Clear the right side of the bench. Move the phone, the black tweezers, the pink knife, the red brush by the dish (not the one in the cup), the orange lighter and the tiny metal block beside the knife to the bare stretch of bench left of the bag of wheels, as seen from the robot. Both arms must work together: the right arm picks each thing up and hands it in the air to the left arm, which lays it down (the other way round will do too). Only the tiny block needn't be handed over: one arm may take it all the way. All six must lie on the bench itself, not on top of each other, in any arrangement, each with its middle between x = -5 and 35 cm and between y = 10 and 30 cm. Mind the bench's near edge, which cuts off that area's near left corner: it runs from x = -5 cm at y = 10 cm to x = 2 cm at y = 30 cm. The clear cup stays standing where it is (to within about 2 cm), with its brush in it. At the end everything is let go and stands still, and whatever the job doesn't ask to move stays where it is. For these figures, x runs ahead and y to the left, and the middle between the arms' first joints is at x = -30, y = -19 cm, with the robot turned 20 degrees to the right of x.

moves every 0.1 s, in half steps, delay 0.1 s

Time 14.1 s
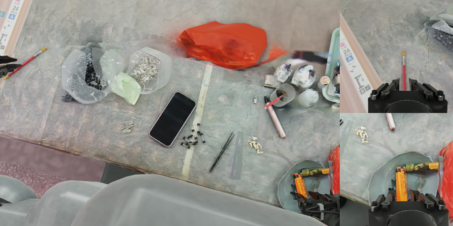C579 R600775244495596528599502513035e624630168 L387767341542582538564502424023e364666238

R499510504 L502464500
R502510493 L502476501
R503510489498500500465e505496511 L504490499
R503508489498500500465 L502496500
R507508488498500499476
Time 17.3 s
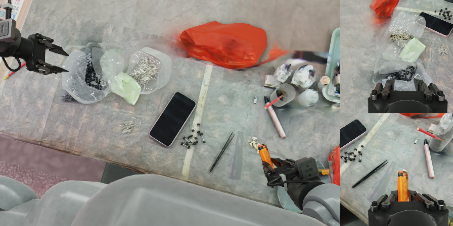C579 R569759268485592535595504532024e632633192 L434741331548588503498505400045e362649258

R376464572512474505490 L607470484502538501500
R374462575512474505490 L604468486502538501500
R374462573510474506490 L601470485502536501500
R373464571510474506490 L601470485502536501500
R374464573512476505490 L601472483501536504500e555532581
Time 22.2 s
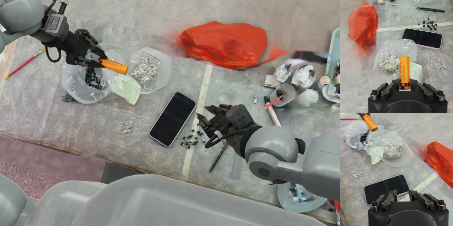C579 R528743296465585539578503562028e629633237 L453741334553585497480508402024e367645274

R582528475497514495500 L381514552498454490490e472472447
R581528471495514495500e517488428 L378514555500452490490
R580526472495512497500 L378514555500452490490
R582526475497512497500 L377516551500454490490
R584528481497514495500 L380528549500454490490
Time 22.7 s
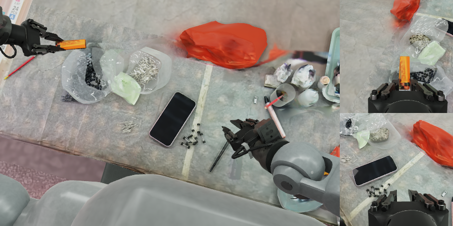C579 R546749288471588539584503555028e633632220 L423744347558579519521507403024e361639264

R584530481495514495500 L380538549498452492490
R581532494495512497500 L387558545498454492490
R583534504497512497500 L396572545500454492490
R586534516497512495500 L400586537498462492490
R583534518497514495500 L400588535499470494490
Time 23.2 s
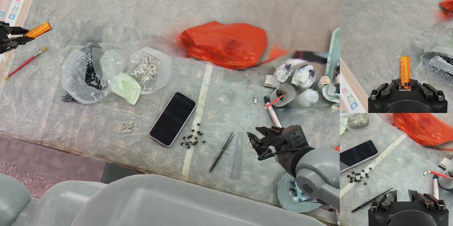C579 R565757287477590537588504547028e634632208 L398758358554574540557503418024e363643265

R582532523497512495500 L410582535500480498490e527580524
R579534519497510497500 L420576528498490500490e533586525
R575530518497510497500 L444556524500492500490
R566528516497510495500 L459542518502494501490
R544520512497506497500 L480524511
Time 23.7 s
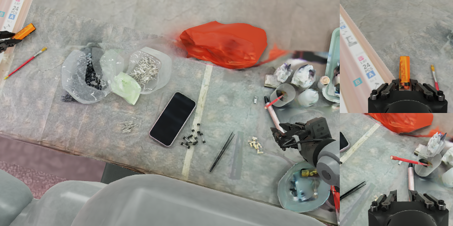C579 R583765291483592536592502538028e634632208 L383775363552574544564501423024e369659271

R529512509 L492516508
R516506504 L496504507
R509502504 L500500506
hold
hold
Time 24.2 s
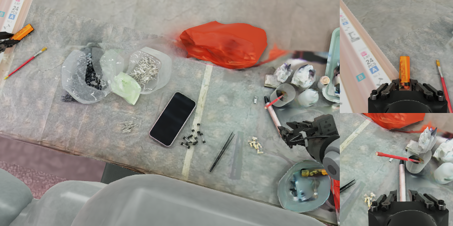C579 R586766292484592535593502537028e634632209 L382777364551574544564502423024e371662272

hold
hold
hold
R499508504500502500500 L500500500500500500519
R500514506 L500498500500500500519
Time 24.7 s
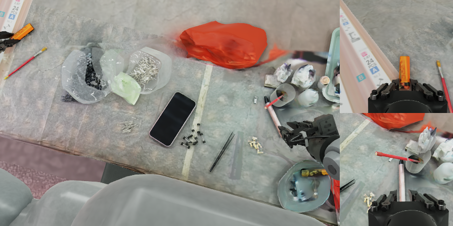C579 R586767292484592536593502537028e634632211 L382777364551574544564502423025e370661272

R498526509 L500488500500500500517
R497536513 L501480498500500500505
R493542514 L500460500
R493544514 L502448500
R494534510 L502444501
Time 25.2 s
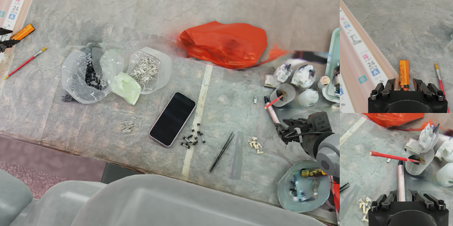C579 R585775296484592536593502536028e633634219 L381770363551574544564502424042e368657270

R497524505 L505446503
R499512502 L507462502
R500504502 L505474503
R502502500500502498472 L504486501
R501502498500502498472 L501492504
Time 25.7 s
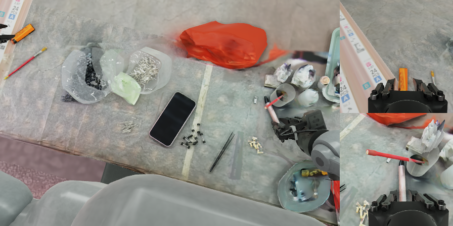C579 R585778297485592536593501536018e633636224 L382763363551574544564502423042e365650267

R500502498500502500483 L501496504
R500502498500500500486 L500496502
R500502498500500500486
R500500498500500500486
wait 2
R500494498 L511492495500504502500
R500486500 L524486490500510502500
R496468501 L554472478499522504500
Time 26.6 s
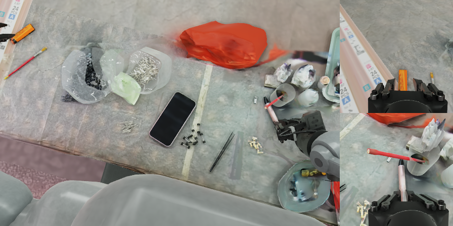C579 R584777296484592535593502536014e633635223 L384761363552574543562503422042e364648266

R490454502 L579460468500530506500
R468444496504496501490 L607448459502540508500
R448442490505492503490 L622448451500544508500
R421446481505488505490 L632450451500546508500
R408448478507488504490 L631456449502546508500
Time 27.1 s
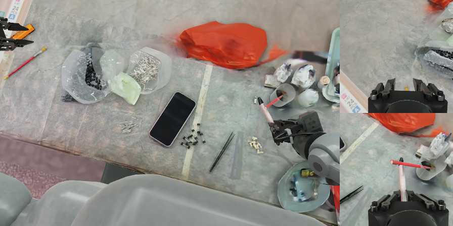C579 R574765294481591537591502541014e634633218 L407750353556579524532507405042e362642264

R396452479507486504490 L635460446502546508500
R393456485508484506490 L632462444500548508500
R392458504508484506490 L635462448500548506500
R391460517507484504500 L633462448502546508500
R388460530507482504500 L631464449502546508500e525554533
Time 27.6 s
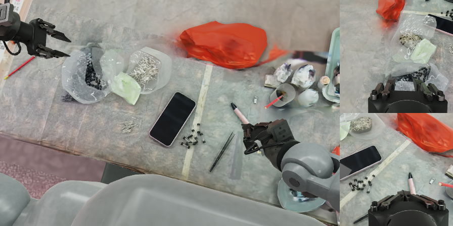C579 R549755292474588540586502551000e633633222 L439741340553585502491508401042e363644267

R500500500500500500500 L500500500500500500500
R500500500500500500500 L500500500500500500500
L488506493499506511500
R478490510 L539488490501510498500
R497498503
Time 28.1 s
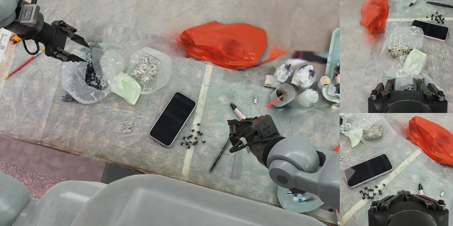C579 R544753293472588539584503554000e632633229 L445739338552586497482507402042e365648269

hold
R501498504
R501498504
R513504495500500500528
R526510487498498499528
R556528478495496495522
R579538478494492493506
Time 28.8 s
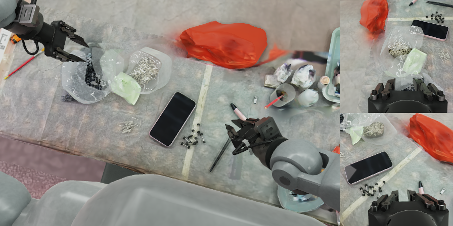C579 R548756291472588537582503557027e632633226 L445739338551586497482508402042e365648269

R592548487492494492500
R593550500492496492500
R568538510494496493500
R547526513497498495500
R521512509
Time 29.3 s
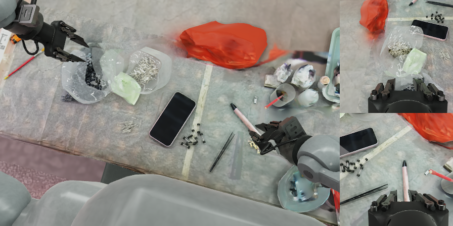C579 R565766290475592531580502560027e633631221 L445739338551586497482508402042e365648269

R507504502
hold
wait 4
R499506502
R497514505
R494528510
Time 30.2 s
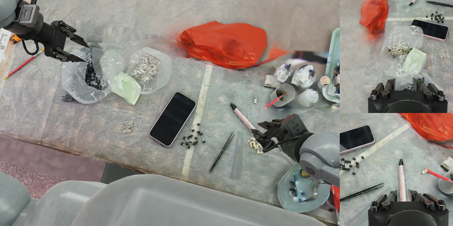C579 R566767291475592531579502561027e633632224 L445739338551586497482508402042e365648269

R493538512500498500500
R491542513
R490544511
R492534508
R493524504
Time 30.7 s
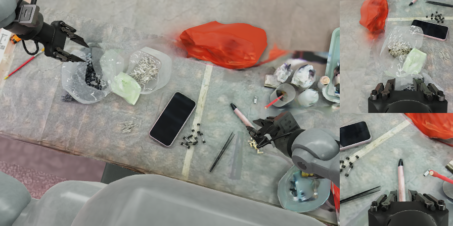C579 R564776294474592531579502562027e631636233 L445739338551586497482508402042e365648269

R497512503
R498506500
R500502500500500500473
R502502500500500500473
R502502500500500500483
